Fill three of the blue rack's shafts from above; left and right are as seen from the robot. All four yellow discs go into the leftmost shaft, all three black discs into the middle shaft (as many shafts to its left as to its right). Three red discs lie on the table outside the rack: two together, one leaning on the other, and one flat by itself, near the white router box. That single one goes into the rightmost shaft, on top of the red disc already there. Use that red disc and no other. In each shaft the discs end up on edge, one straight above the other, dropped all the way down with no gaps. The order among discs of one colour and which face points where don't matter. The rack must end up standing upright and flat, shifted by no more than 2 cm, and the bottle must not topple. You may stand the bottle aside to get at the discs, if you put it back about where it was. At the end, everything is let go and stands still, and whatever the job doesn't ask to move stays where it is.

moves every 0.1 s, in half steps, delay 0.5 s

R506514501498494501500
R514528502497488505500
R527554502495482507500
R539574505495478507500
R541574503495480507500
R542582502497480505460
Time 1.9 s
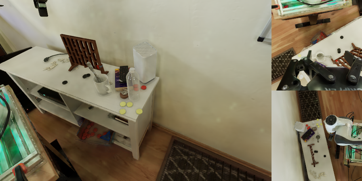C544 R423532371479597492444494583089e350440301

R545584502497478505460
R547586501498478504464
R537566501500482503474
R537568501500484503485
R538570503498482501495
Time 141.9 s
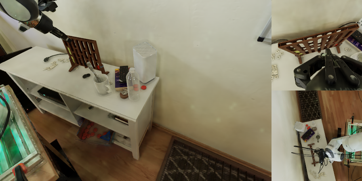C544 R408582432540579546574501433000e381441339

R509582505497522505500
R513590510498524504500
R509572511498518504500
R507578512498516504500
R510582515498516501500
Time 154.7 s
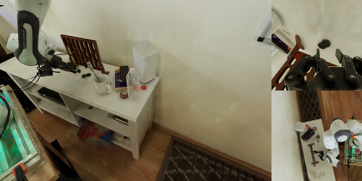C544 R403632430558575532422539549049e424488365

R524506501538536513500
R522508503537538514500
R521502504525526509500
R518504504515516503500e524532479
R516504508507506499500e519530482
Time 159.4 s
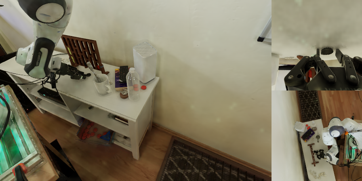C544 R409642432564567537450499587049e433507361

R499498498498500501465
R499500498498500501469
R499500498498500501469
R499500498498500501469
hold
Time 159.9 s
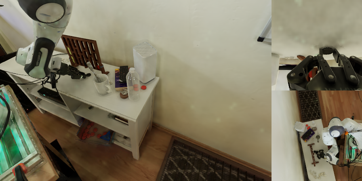C544 R409642432564567537450499587033e433507361

hold
hold
hold
hold
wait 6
R498486497497498500490
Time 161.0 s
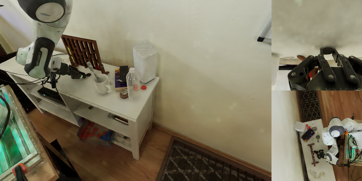C544 R409641432564567537450499587031e433507361

R495474494494494502490
R493456491488486501490
R496436488483478498490
R500420487478470495490
R500412487473462491490
R501410489471458490490
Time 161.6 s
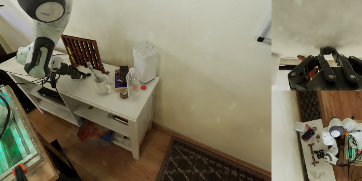C544 R409642432563568537450500587031e433506361

R501408489472456487490
R503406490472454487490
R503406490473454485490
R505402491473452485490e448378460
R508400491474452483490e438378457
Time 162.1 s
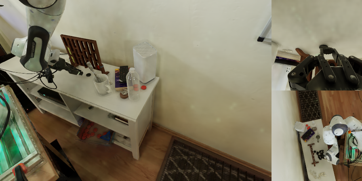C544 R406633431557574536438510578031e432496358

R511396491475450481490
R512392493477450480490
R515388490478450479490
R520388490478450479490
R524388489479450476490
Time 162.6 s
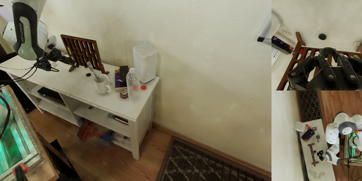C544 R403620431549579537420524554031e428479352

R527390489480450475490
R530394489481448472490
R531398491482448471490e335404465
R532428485470426455490e354426486
R530456484456402438490
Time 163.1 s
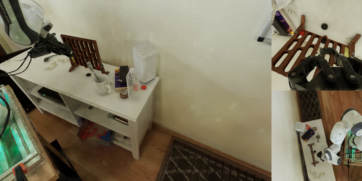C544 R402602433541582540409534523031e416461343

R526478482447386427490
R523490484442378423490
R523496487439374423490
R521496488438372424490
R521498491438372424490
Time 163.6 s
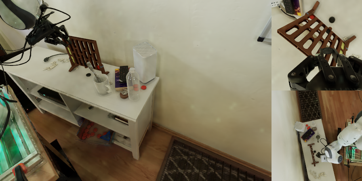C544 R403585435535583544413546483031e398446337

R519496492438370424490
R523474500453392440490
R525450506467416455490
R532434515480434465490
R540426522487442467490
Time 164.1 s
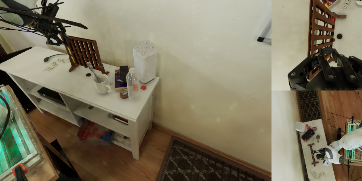C544 R404583434537582543479553418031e388443338

R544434524490448467490
R544444524489450470490
R545458525489450470490
R545470525491450472490
R544484527493450472490
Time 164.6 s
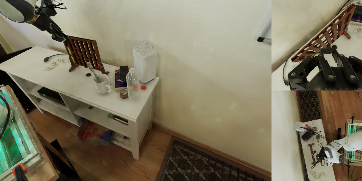C544 R403578436533583545545529415031e382441338

R541494526495450474490
R538510529497452477490
R534520530500456480490
R531524526500466484490
R529526523503478490490e579524509
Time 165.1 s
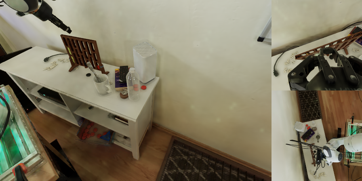C544 R407569442532580551573514433031e377440336

R526526520502488493490
R524526517503494495490
R520526515503496495490
R518526514503498495490
R520522512
